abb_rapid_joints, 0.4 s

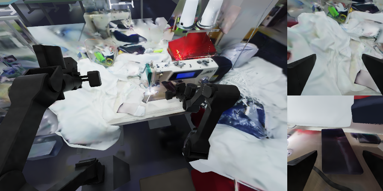R joints -16 114 30 59 -21 -9, 422 -292 23, 92 9 -39, 10 -99 1, 86. L joints -1 71 73 -44 0 0, 354 224 276, 75 -1 -66, -2 -100 0, 86. Camera -33 17 624, 58 -11 -81, -19 -98 0
T_ROB_R: MoveAbsJ [-16.4,113.7,30.1,59.3,-20.5,-9.3], vmax, fine, tool0;
T_ROB_R: g_MoveTo 86.0;
T_ROB_L: MoveAbsJ [-1.1,70.7,73.5,-44.2,-0.1,-0.1], vmax, fine, tool0;
T_ROB_L: g_MoveTo 86.0;

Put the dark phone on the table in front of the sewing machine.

T_ROB_R: MoveAbsJ [-16.2,115.6,31.4,59.8,-20.3,-9.1], vmax, fine, tool0;
T_ROB_R: g_MoveTo 85.9;
